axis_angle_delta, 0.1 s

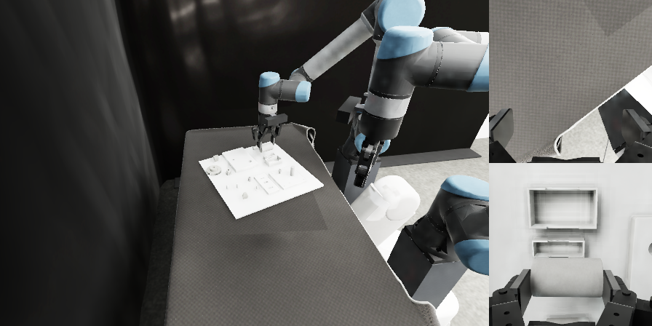R 426 -297 75, 0 0 -100, 95 31 0, 54. L 325 253 311, 0 0 -100, -66 -75 0, 85. Camera 672 709 696, -12 -81 -57, -99 15 -1

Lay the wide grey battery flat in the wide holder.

right position: -2.4 5.5 -0.1; gripper: 1.4
